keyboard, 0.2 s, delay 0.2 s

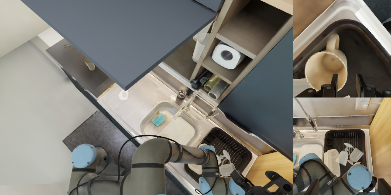R 365 678 -10, 30 89 35, 73 1 -68, 88. L 431 1142 -25, 9 100 0, -99 9 -11, 31. Camera 1290, 0 90 44, 100 0 0

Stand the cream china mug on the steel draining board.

L> d1 f4 s1 x10
